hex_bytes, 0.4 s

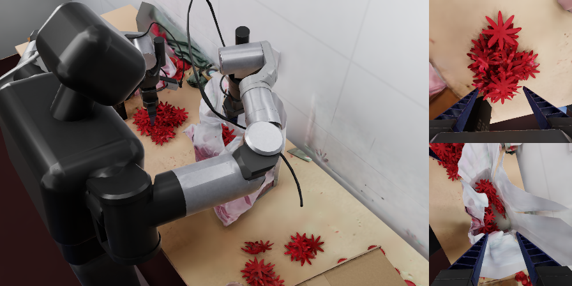R 93 874 855, 2 95 30, 92 -13 36, 64. L -236 1073 1077, 1 100 -1, 29 -1 -96, 103. Camera 1141, 0 75 66, 100 0 0

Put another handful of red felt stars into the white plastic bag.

80080080080080080061B80380885C800800800000
